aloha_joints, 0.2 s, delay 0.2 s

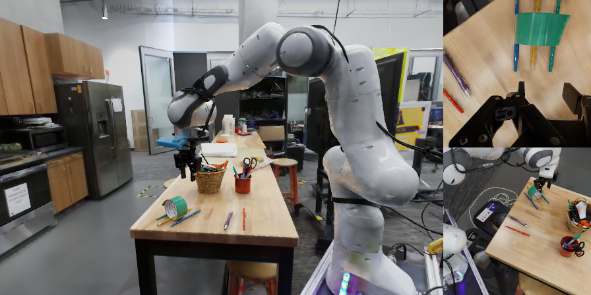R joints 42 11 -38 -114 9 124 89, 587 57 146, 0 1 -100, 100 1 0, 50. Camera -63 636 440, 62 -76 -19, -78 -63 -1
[0.732, 0.198, -0.669, -1.986, 0.154, 2.171, 1.551, 0.59]

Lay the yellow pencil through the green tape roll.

[0.748, 0.201, -0.679, -1.990, 0.151, 2.174, 1.566, 0.59]
